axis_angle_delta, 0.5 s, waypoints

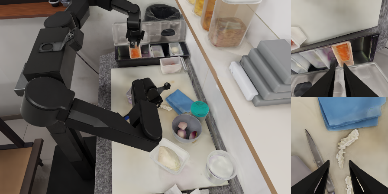R 402 44 58, 27 10 -96, 33 -94 -1, 44. L 330 415 180, 4 17 -98, -96 27 0, 18. Camera 266 -625 922, 7 64 -77, 99 -12 0

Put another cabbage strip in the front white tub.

right position: 0.1 -0.8 -0.9; rotation: -0.26 0.33 -0.91 1.6; gripper: 4.5
left position: 0.0 0.0 0.0; rotation: 0.40 0.24 -0.89 0.1; gripper: 2.0
